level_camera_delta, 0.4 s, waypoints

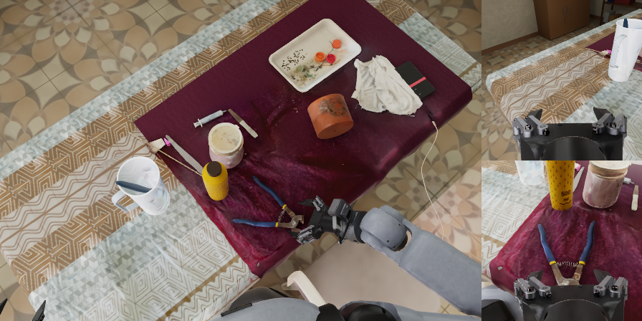R 148 1101 260, -57 77 28, 44 0 90, 90. L -501 977 31, 4 59 80, 100 0 -4, 90. Camera 1158, 0 93 37, 100 0 0

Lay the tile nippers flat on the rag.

R498503500500500500488
